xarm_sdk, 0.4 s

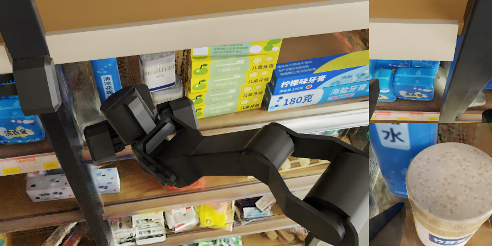R 443 62 39, 80 15 -58, 19 -98 2, 55. L 354 230 286, 78 0 -63, 1 -100 1, 85. Camera -33 45 731, 54 -8 -84, -15 -99 0
right.set_servo_cartesian([442.9, 61.6, 39.2, 178.1, -54.2, 12.7])
right.set_gripper_position(547)
left.set_servo_cartesian([353.9, 230.0, 285.8, 179.3, -50.8, 1.3])
left.set_gripper_position(844)

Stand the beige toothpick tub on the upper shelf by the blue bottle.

right.set_servo_cartesian([394.0, 52.6, 66.8, 178.1, -54.3, 15.2])
right.set_gripper_position(550)
left.set_servo_cartesian([353.8, 230.0, 286.0, 179.2, -50.9, 1.3])
